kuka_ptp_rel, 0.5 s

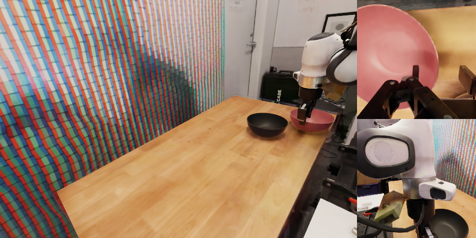R joints -6 10 -18 -155 -35 168 10, 371 -171 77, 0 -20 -98, -1 98 -20, 54. Camera 184 680 460, 70 -56 -43, -65 -75 -8

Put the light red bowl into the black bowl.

PTP_REL {A1 0.14, A2 1.30, A3 -0.35, A4 0.35, A5 -0.35, A6 1.03, A7 0.36}
GRIP(13.7)
